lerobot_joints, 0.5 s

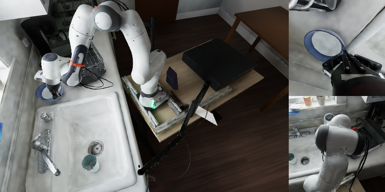R joints -65 27 37 -125 -32 166 -20, 579 -272 63, 36 -7 -93, -25 95 -17, 5. Camera 336 534 922, -28 -49 -82, -87 49 0
{"j1.pos": -65.5, "j2.pos": 26.8, "j3.pos": 36.6, "j4.pos": -125.3, "j5.pos": -31.8, "j6.pos": 165.8, "j7.pos": -19.9, "grip.pos": 6}

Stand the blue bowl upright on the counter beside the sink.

{"j1.pos": -65.1, "j2.pos": 27.6, "j3.pos": 36.0, "j4.pos": -125.3, "j5.pos": -32.4, "j6.pos": 167.5, "j7.pos": -19.4, "grip.pos": 0}
